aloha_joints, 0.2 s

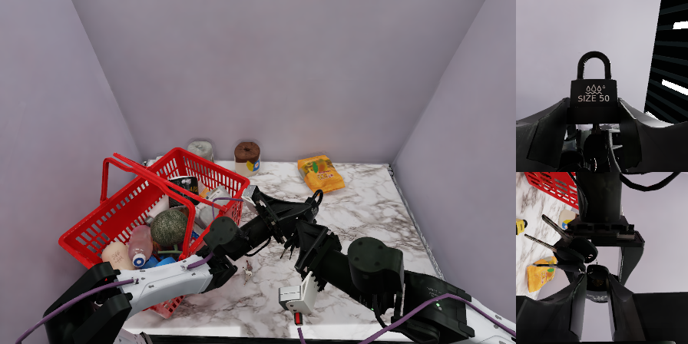R joints 64 53 60 -27 16 -97, 211 -59 347, 64 69 -34, 8 38 92, 25. L joints -48 87 47 58 10 -103, 257 -75 349, 49 -82 29, 0 34 94, 57. Camera -79 30 826, 70 1 -72, 2 -100 1
[-0.838, 1.521, 0.813, 1.018, 0.180, -1.805, 0.55, 1.113, 0.925, 1.049, -0.475, 0.283, -1.687, 0.24]

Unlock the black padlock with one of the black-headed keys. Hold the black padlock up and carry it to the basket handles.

[-0.839, 1.523, 0.814, 1.028, 0.196, -1.807, 0.38, 1.061, 0.906, 1.033, -0.453, 0.233, -1.710, 0.11]
